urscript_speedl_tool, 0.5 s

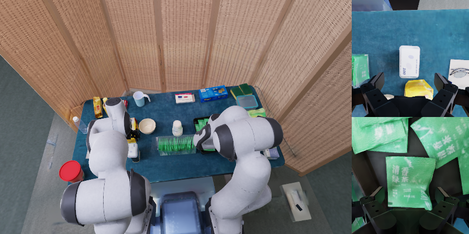R 203 1181 539, 0 100 0, 99 0 -16, 85. L -291 1003 483, 0 99 -12, -100 -1 -8, 85. Camera 1215, -2 84 54, 100 2 0

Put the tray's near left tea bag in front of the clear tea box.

speedl(in_tool([0.001, 0.000, 0.023, 0.00, 0.00, 0.00]), a=5) # right
rq_move(0) # right
speedl(in_tool([0.000, 0.000, 0.000, 0.00, 0.00, 0.00]), a=5) # left
rq_move(0) # left
